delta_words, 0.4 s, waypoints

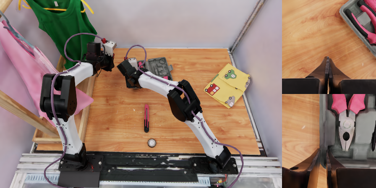R -67 825 556, -13 78 62, 98 2 18, 10. L -175 749 638, 39 60 70, 88 -1 -48, 0. Camera 854, -2 86 51, 100 2 0

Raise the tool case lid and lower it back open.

R right 9 up 71 tipnear 4 ccw 2 tipleft 28 close 10 L right 30 up 8 near 5 tipaway 2 cw 5 tipright 2
